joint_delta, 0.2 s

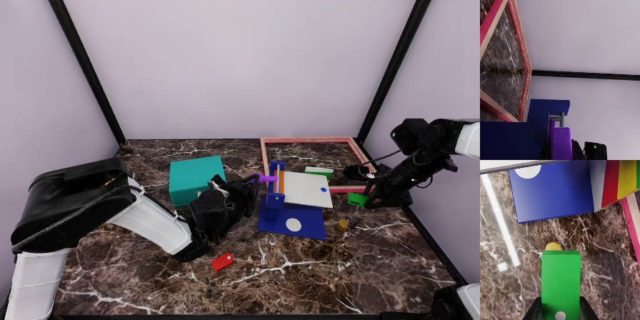R joints 5 83 62 -62 -19 -70, 267 -342 132, 12 33 -94, 95 -32 1, 27. L joints -63 124 55 72 -27 -93, 319 -39 158, 82 -57 5, 2 11 99, 14. Camera -89 1 581, 76 1 -65, 0 -100 -1

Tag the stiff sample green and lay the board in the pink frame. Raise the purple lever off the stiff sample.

R539543586441491463473 L500500500500500500492
